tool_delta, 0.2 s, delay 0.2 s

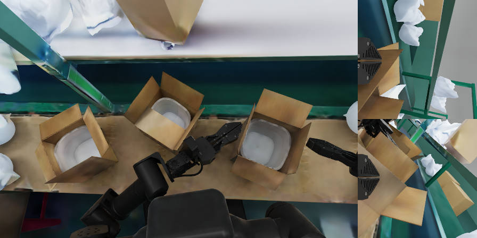R 382 786 121, -83 28 49, 53 68 51, 2. L 151 791 180, 82 8 57, 58 -15 -80, 2. Camera 1043, -6 96 26, 100 6 0

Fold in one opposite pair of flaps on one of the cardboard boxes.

R501496517512498487499 L503529518491501506499
